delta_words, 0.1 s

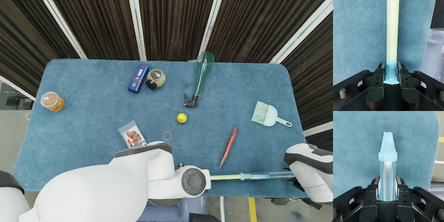R 550 833 17, -2 100 -1, 4 0 -100, 26. L 69 836 -3, -3 100 1, 5 1 -100, 18. Camera 870, 1 94 35, 100 -1 0

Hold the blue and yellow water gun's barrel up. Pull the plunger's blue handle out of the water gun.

R right 9 down 13 away 1 tipright 1 close 26 L right 9 down 9 near 4 tipright 1 close 18
